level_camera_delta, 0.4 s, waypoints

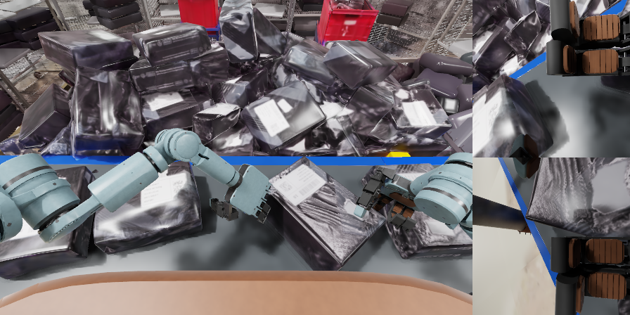R 355 565 282, -65 47 -60, -52 -85 -9, 145, tips -79 -43 124, -133 -214 77, -103 -221 81, -14 -82 62, 5 -92 53. L -13 584 349, -61 58 54, 78 56 27, 145, tips -81 47 121, -118 210 87, -91 220 85, -12 83 62, 8 92 53. Base. Head 0 49. Camera 723, 0 75 66, 100 0 0

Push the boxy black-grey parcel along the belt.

R487498480497501501499t500500500i500500500m501501501r500500499l500500500 L489499508500502501501t500499500i500501499m500499501r500500500l500500500 B500500500
